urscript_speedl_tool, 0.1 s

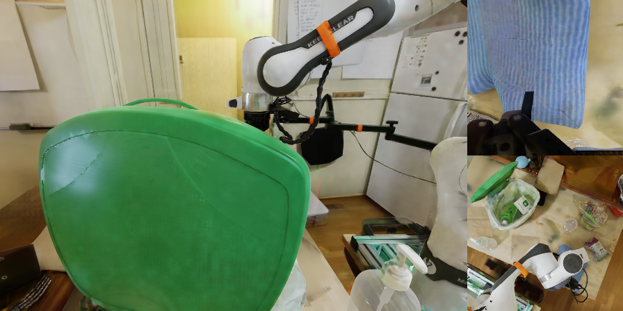R 63 273 635, 0 100 1, 11 1 -99, 76. Camera 465, 0 35 94, 100 1 0

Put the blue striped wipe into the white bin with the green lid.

speedl(in_tool([0.010, 0.007, 0.135, 0.00, 0.00, 0.00]), a=5)
rq_move(1)
